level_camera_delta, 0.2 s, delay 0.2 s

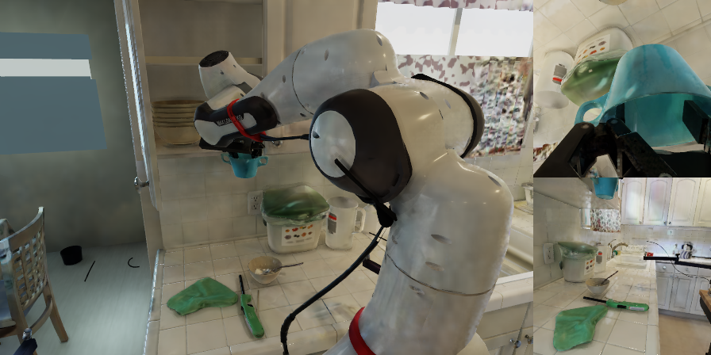R -64 242 912, 14 81 57, -96 -4 29, 58. Camera 730, 0 31 95, 100 0 0

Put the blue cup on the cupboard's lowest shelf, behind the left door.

R444411502507469496522
